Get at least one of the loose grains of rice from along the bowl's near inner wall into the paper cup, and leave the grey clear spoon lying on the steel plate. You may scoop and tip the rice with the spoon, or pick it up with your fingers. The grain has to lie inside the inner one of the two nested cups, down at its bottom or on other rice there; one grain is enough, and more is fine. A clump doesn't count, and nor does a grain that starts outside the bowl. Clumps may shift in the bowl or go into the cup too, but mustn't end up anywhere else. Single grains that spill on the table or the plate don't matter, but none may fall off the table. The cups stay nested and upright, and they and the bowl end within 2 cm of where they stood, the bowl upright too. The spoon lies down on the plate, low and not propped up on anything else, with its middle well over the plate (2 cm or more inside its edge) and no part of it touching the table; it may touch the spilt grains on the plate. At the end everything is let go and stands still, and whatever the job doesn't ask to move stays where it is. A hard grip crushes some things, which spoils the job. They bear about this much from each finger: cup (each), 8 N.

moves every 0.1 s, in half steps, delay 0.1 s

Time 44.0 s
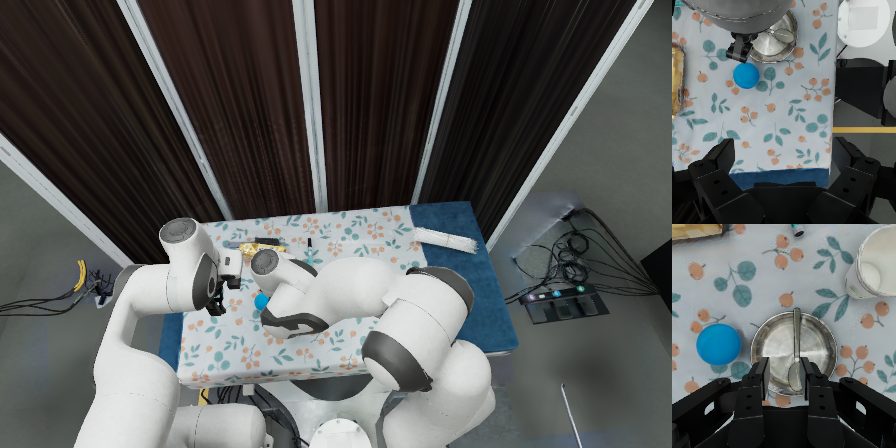C557 R455782361501599511597502474028e531651298 L421739347500600500507500400085e429654228

R516500481492498499500
R513496485
R511494491
R506492495
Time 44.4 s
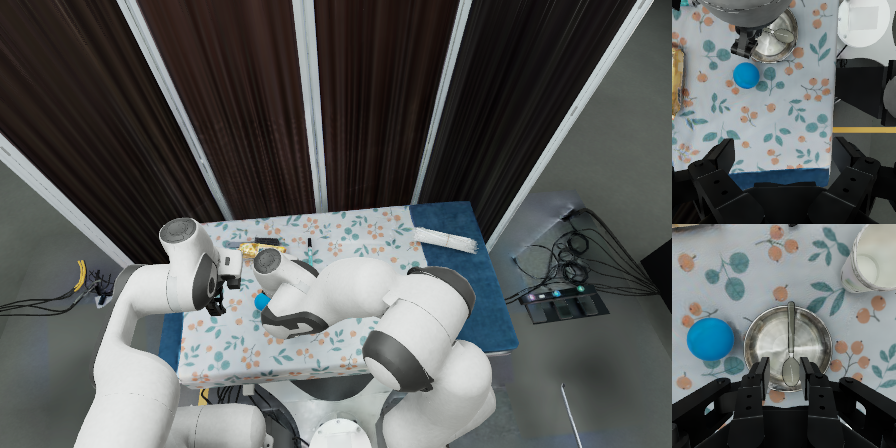C557 R457783360501600508597501475028e531651298 L421739347500600500507500400085e429654228

R504494498
hold
hold
hold
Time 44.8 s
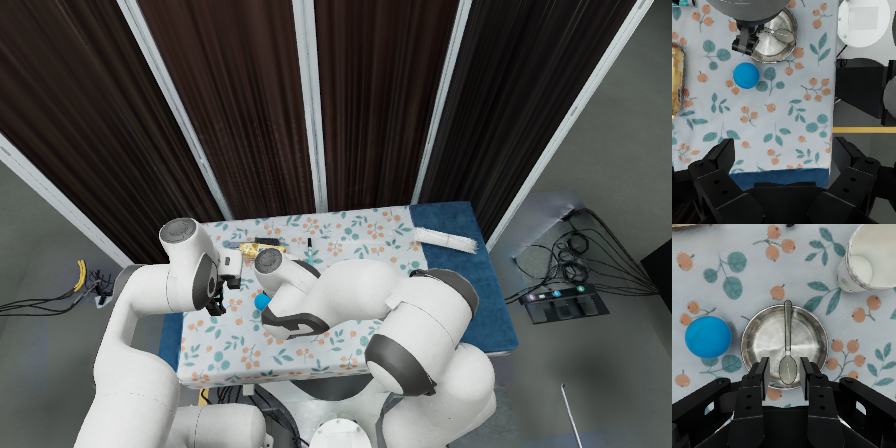C557 R458782359501600508597501475028e532651296 L421739347500600500507500400085e429654228

hold
hold
hold
hold
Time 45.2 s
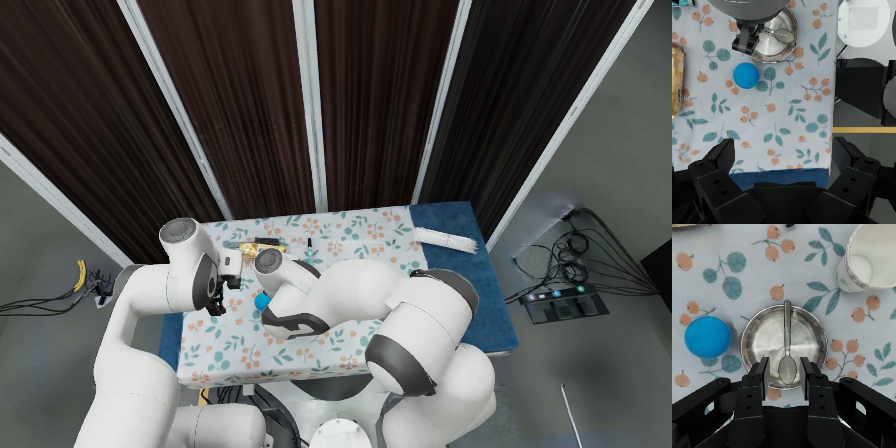C557 R458782359502600508597501475028e532651296 L421739347500600500507500400085e429654228

hold
hold
hold
hold
